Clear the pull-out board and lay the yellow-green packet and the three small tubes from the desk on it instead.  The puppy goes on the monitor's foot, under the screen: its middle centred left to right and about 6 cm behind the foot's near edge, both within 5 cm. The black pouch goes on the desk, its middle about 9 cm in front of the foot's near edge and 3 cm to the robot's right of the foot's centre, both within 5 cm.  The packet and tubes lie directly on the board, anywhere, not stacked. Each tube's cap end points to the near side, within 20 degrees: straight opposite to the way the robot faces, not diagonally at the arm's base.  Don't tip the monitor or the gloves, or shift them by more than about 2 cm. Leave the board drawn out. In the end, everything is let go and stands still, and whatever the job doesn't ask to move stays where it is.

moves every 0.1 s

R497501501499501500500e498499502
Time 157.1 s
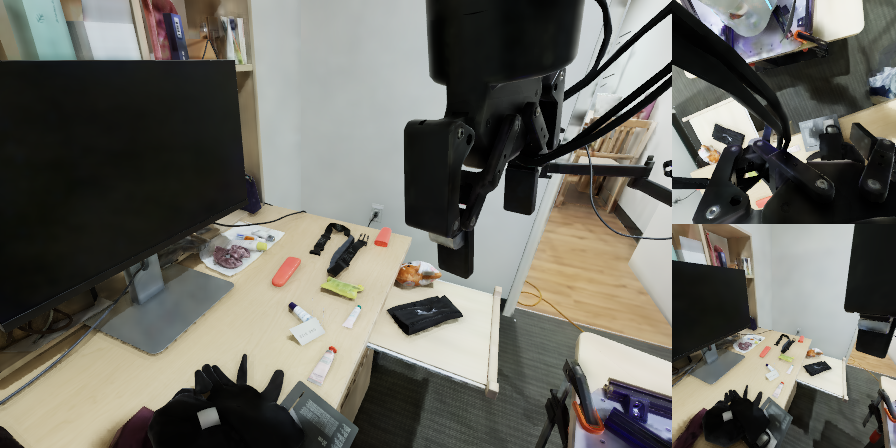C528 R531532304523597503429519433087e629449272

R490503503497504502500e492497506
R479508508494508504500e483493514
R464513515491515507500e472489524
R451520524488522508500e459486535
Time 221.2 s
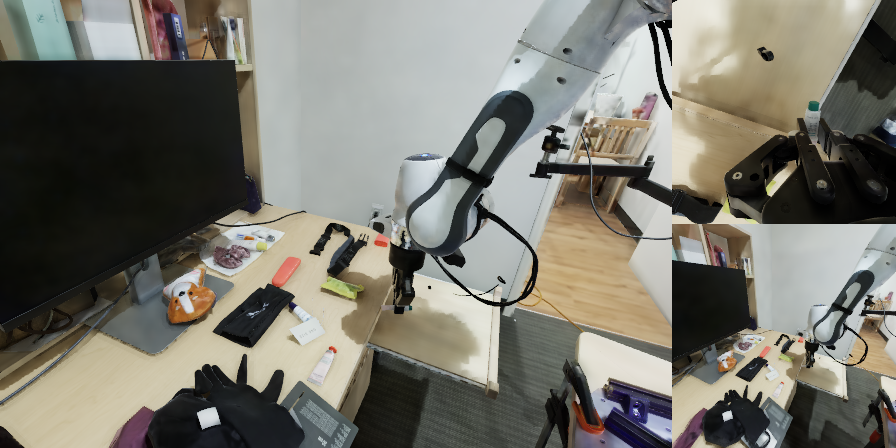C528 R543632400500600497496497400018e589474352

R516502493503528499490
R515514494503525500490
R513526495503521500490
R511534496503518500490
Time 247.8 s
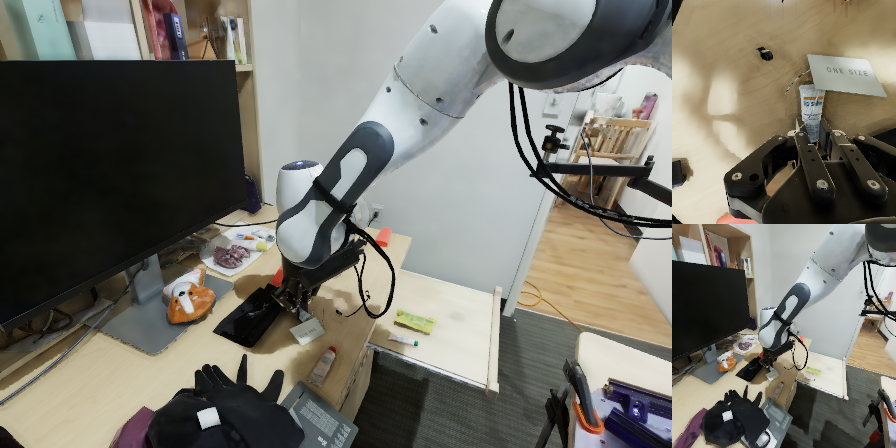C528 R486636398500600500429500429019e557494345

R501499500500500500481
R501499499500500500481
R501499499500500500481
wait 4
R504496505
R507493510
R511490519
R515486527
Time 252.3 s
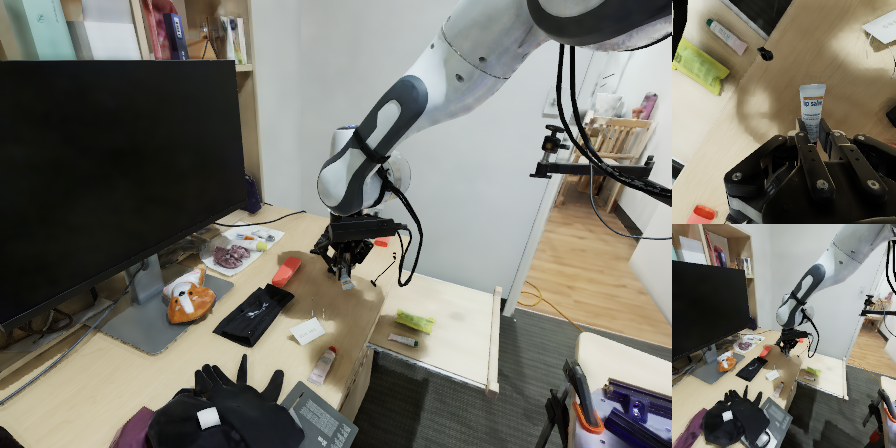C528 R512623418501600497403500478018e567483347

R526498505503530500490
R525499505503529500490
R525499505503529500490
R525500505503529500490
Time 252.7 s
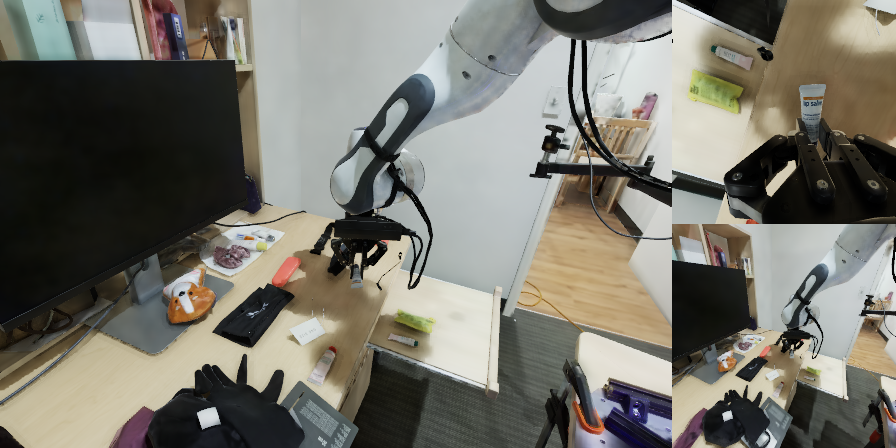C528 R520624420500600497400500506018e569481347

R525500505503529500490
R525500505503529499490
R524500506503530499490
R524500506503530499490
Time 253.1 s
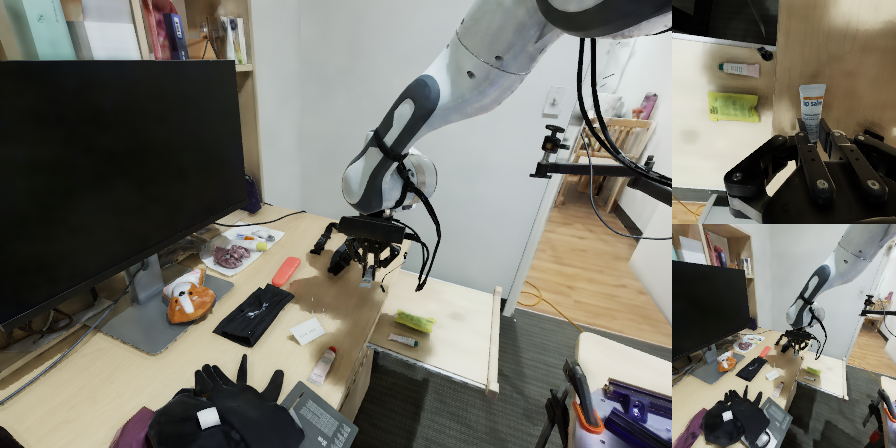C528 R528625421500600497406501534018e570481347

R524500506503529499490
R525500506503529499490
R525500506503529499490
R525500506503529499490
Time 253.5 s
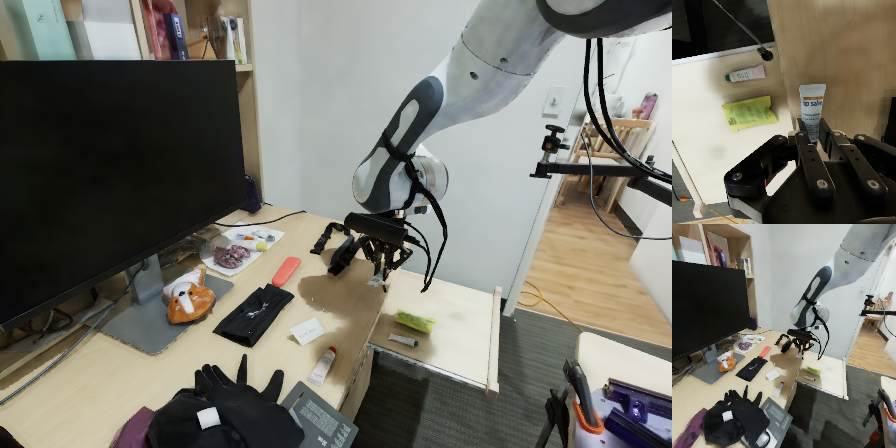C528 R536626423500600497419502559018e570480347

R524499506503529499490
R524499507503530499490
R524499507503530499490
R524500507503529499490
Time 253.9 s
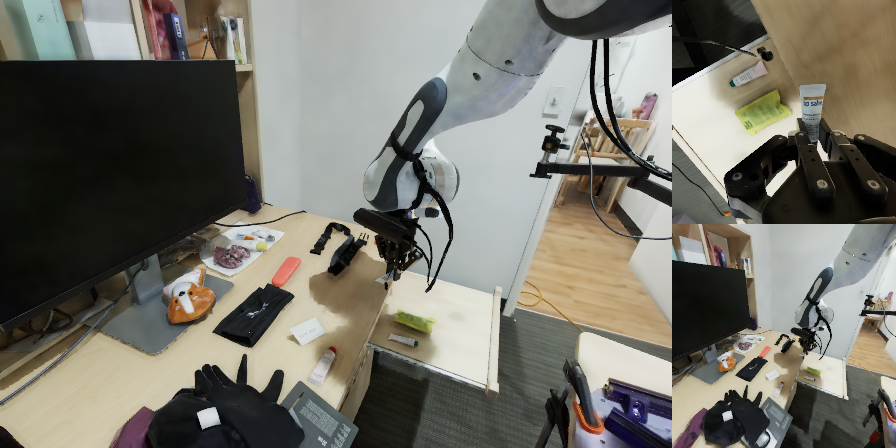C528 R543626425500600497439502579018e571480347

R525500507503529499490
R525500507503529499490
R524501507503529499490
R524501507503529499490
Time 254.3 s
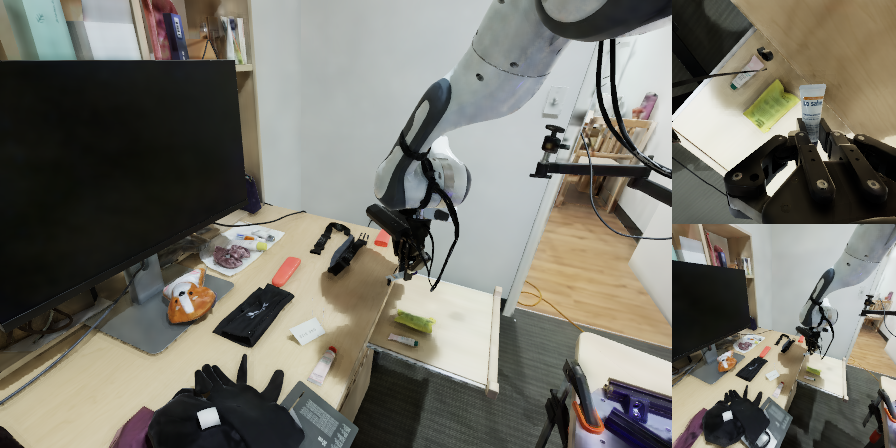C528 R551627427499600497464502593018e572480348

R523503508503529498490
R522504508503529498490
R520507508503529498490
R518510509503529498490
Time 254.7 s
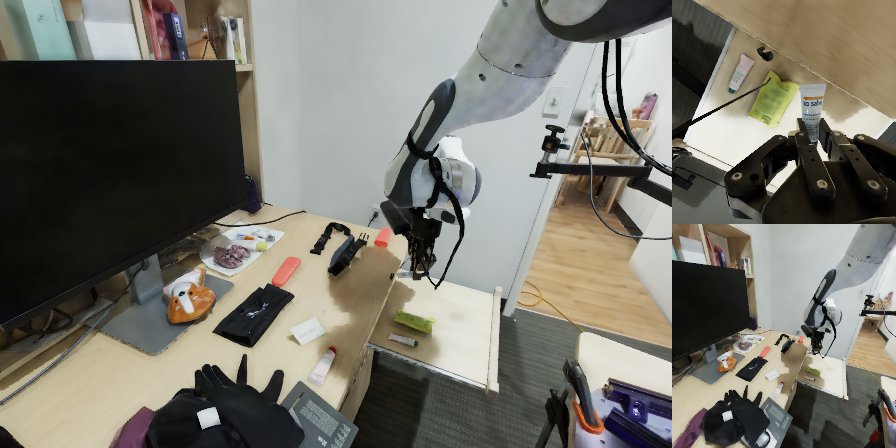C528 R558627428498600497491503600018e572480348

R519519510503529498490
R520527512503529497490
R518538513503529497490
R514545515503527497490
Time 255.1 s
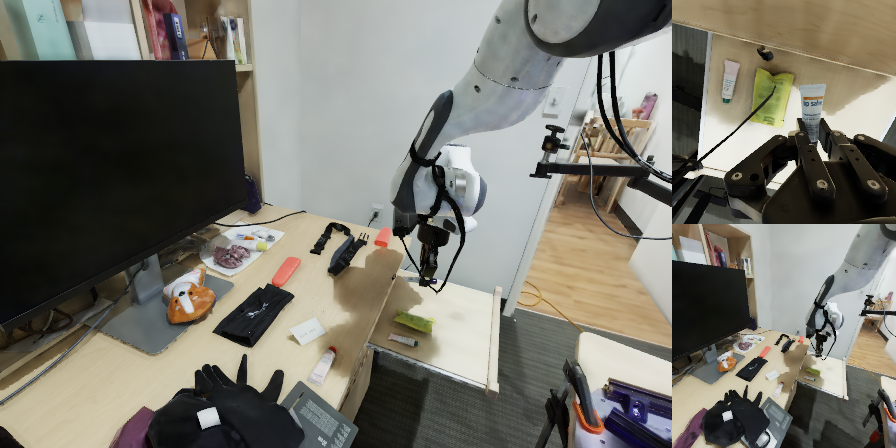C528 R563633427498600497520503598018e571483350

R509542517503521497490
R505539518503514498490
R502535518503509498490
R500530517503507499490
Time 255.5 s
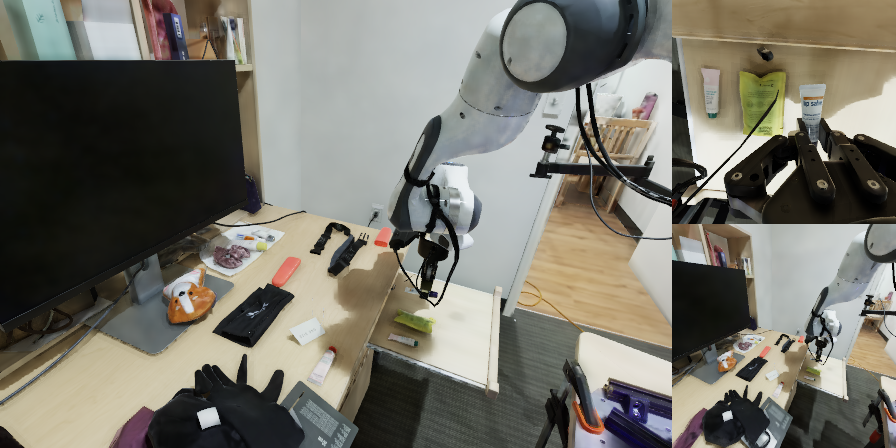C528 R566643428500600497532503595018e569491354

R499527516503506500490
R498523515503505500490
R498520515503504500490
R498518514503503500490
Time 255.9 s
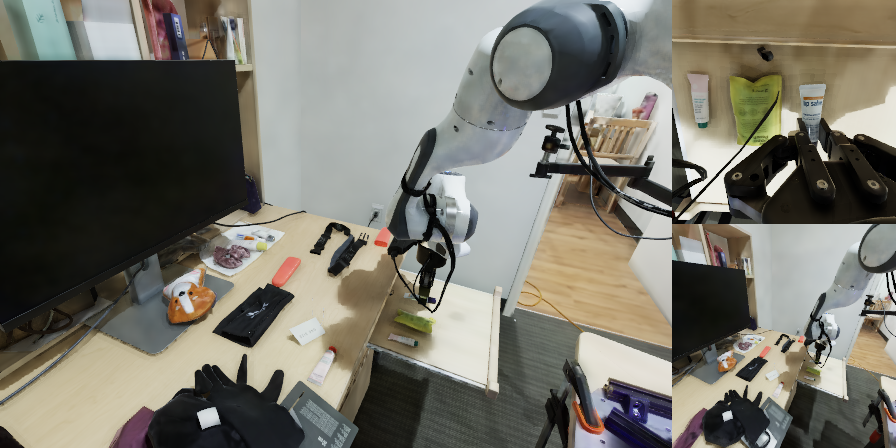C528 R566648429500600497535503594018e568496355

R498517513503503500490
R498517513503503500490
R499517513503503500490
R499514513503503500490
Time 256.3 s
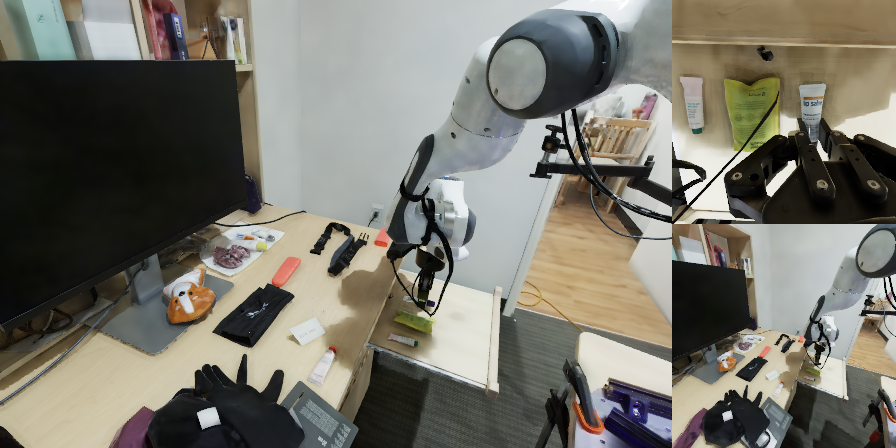C528 R566651429500600497536503593018e568498356

R499511512503503500490
R498508512503503500490
R498507511503502500490
R498506511503502500490
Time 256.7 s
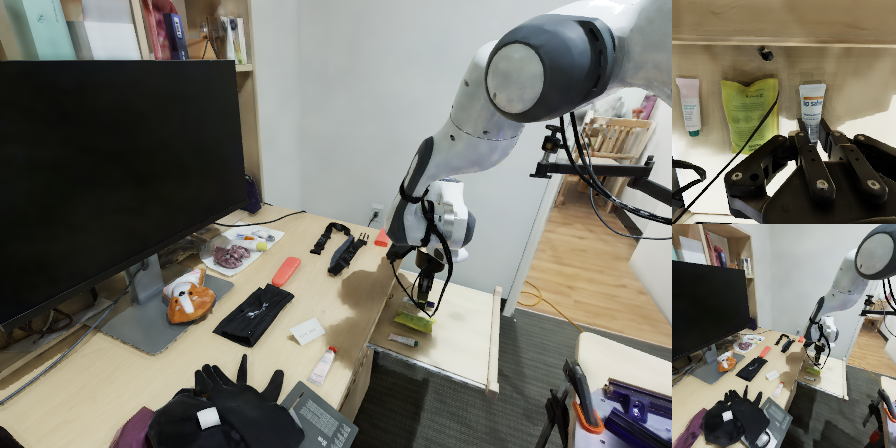C528 R566652430500600497536503593018e568499357

R498507511503502500490
R499506509503502500490
R500505506
R500503503
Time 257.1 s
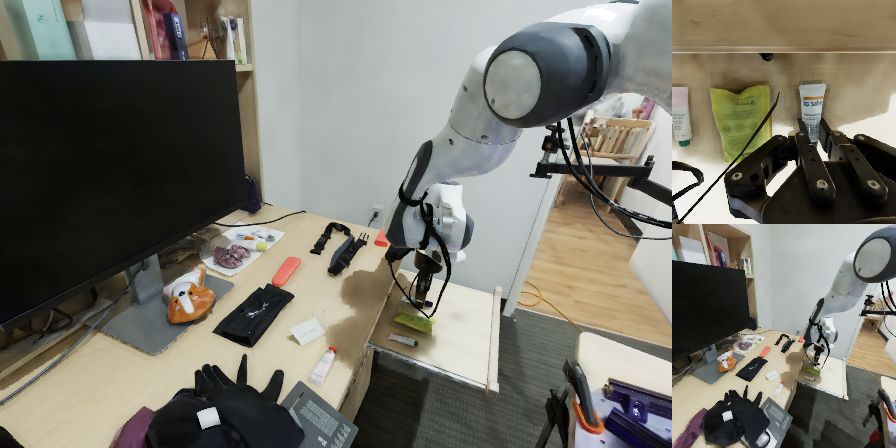C528 R566654432500600500538500593018e568500358

hold
hold
hold
hold
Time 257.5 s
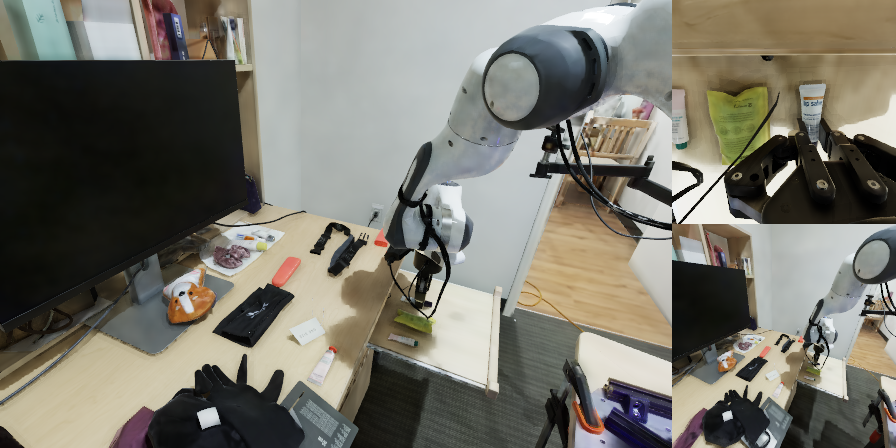C528 R565654432500600500538500592018e568501358

hold
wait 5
R500499499499500500522
R500499499499500500522
R500499499499500500522
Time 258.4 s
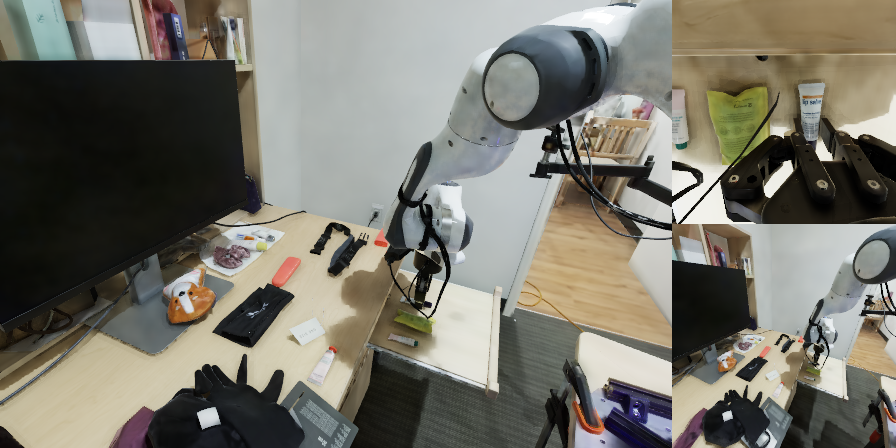C528 R565654432500600500538500592031e568501358

R500499499499500500513
R500499499499500500505
hold
hold
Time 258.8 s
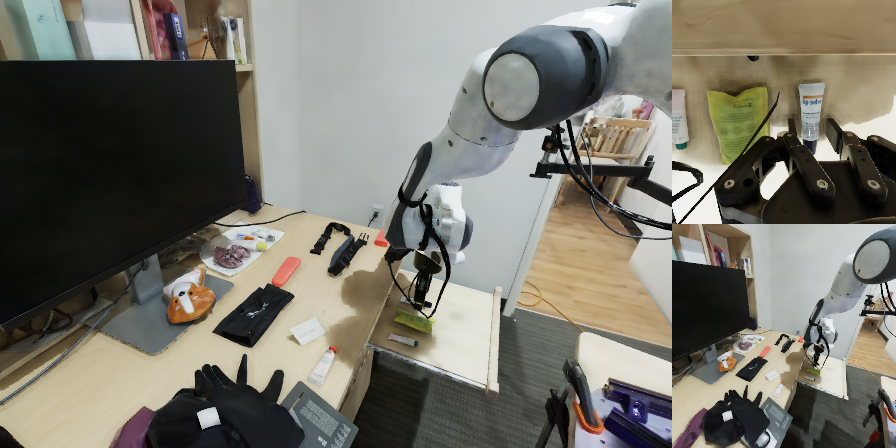C528 R565654432500600500538500592039e568501358

hold
hold
hold
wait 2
R500477499500499499500
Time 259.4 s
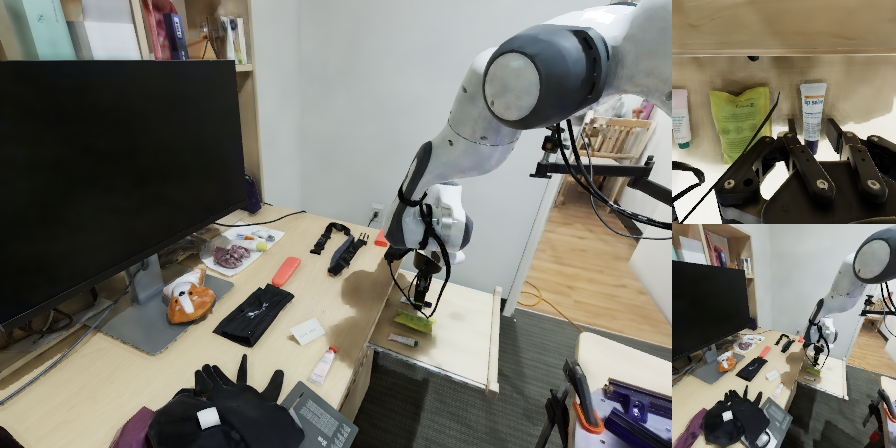C528 R565654432500600500538501592039e569500357

R499455497500498499500
R495442488500490499500
R490436476500483500500
R484441464500477500500
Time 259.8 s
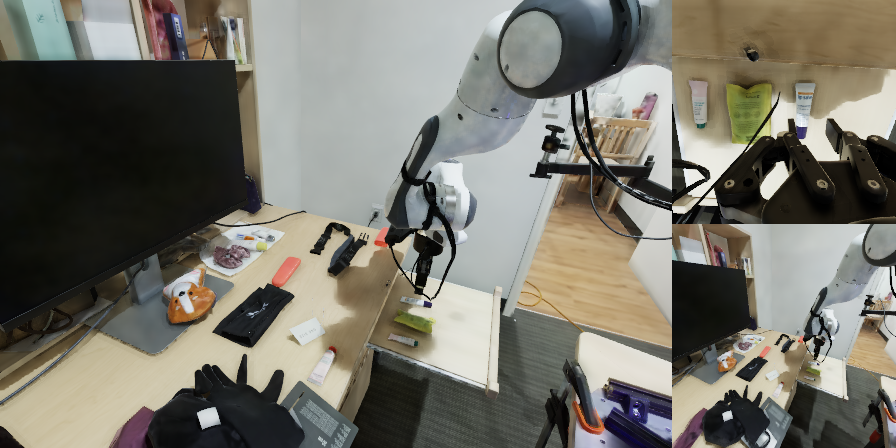C528 R563639433500600500530500596039e569490353

R483447456500474500500
R480456452500472499500
R478463451500471499500
R476472452500472499500
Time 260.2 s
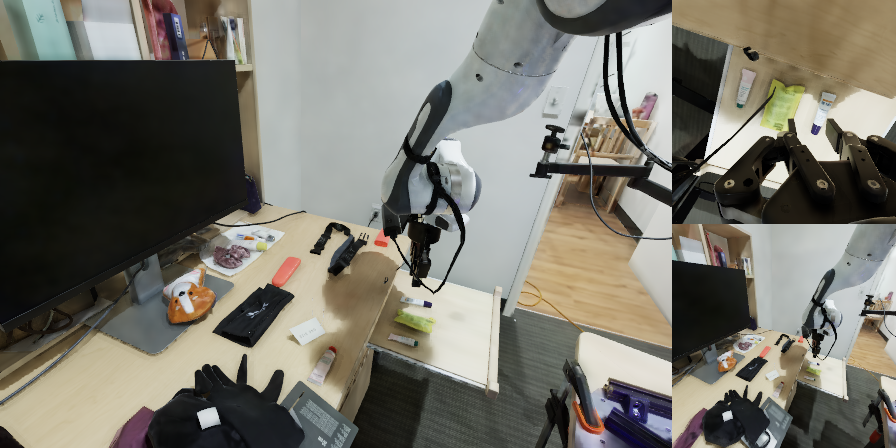C528 R555627422500600499504501600039e570477344

R474479455500473500500
R480486464501479500500
R478491466501480500500
R476494466502479501500
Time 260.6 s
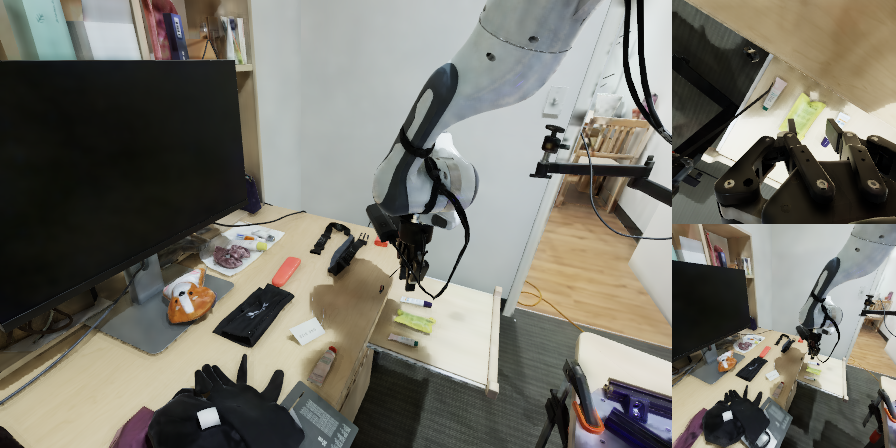C528 R547622411501600497484503599039e569471338

R477496470503481501500
R474496469503480501500
R472496468503479501500
R474496471503480501500
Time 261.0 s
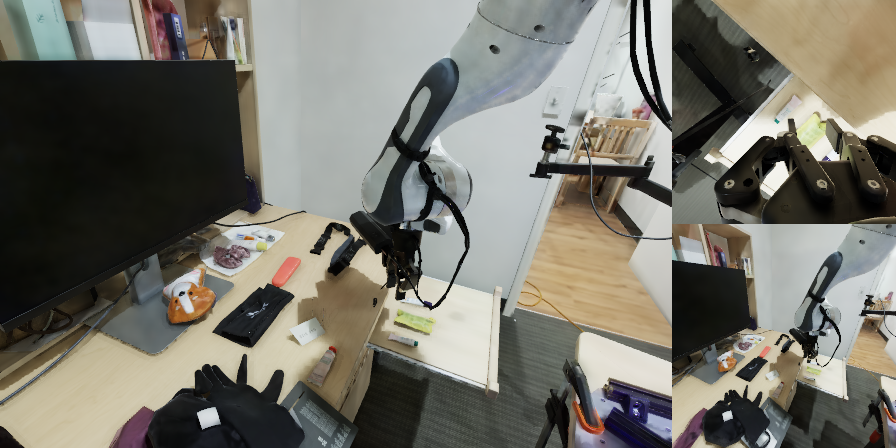C528 R539621402501600497466503594039e568469334

R473495470503480501500
R472495469503479501500
R475496472503480501500
R473496471503480502500
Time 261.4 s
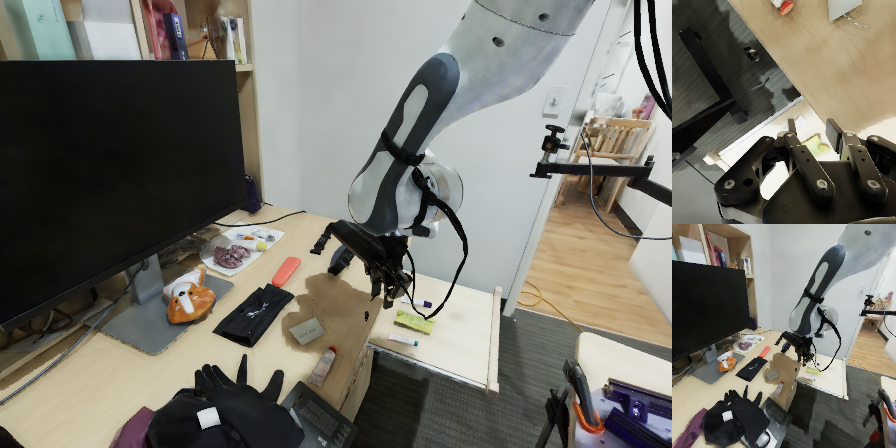C528 R530620393502600497450503586039e567467330

R471496469503479502500
R474497472503480502500
R472496471503480502500
R471496469503479502500
